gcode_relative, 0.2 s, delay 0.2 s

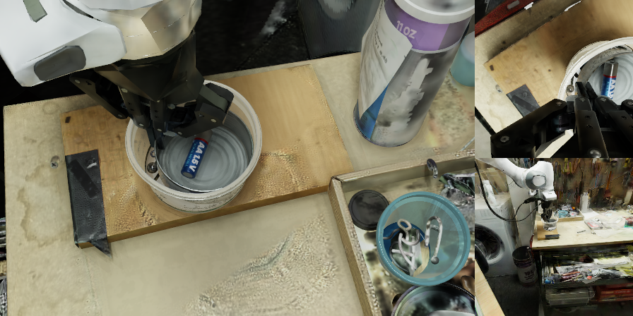R 594 -26 73, -2 0 -100, 91 41 -2, 4. Camera 828 -185 562, -30 34 -89, 74 67 0

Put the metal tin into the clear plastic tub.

G91 G1 X0.2 Y-0.3 Z0.1 A0.0 B0.0 C0.0 S0.0
